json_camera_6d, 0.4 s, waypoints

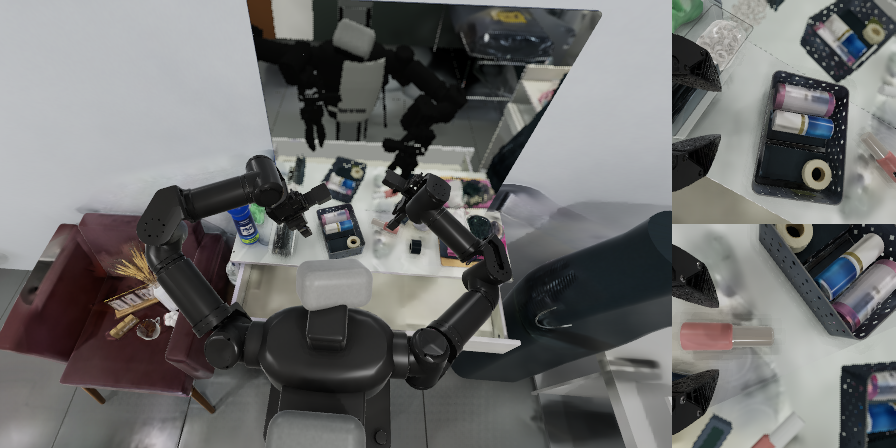R 205 -13 1291, -32 40 86, 41 -76 50, 64. L -103 3 1163, 17 21 96, 42 87 -27, 43. Camera 1129, 1 -55 -84
{"right": {"position": [0.205, -0.013, 1.291], "rotation": [-0.853, -0.516, -0.079, 0.412, -0.759, 0.504], "gripper": 0.064}, "left": {"position": [-0.103, 0.003, 1.163], "rotation": [0.890, -0.453, -0.060, 0.423, 0.866, -0.268], "gripper": 0.043}}

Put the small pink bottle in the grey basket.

{"right": {"position": [0.205, -0.013, 1.291], "rotation": [-0.853, -0.515, -0.079, 0.412, -0.759, 0.505], "gripper": 0.063}, "left": {"position": [-0.190, 0.069, 1.146], "rotation": [0.750, -0.660, 0.028, 0.629, 0.700, -0.339], "gripper": 0.042}}
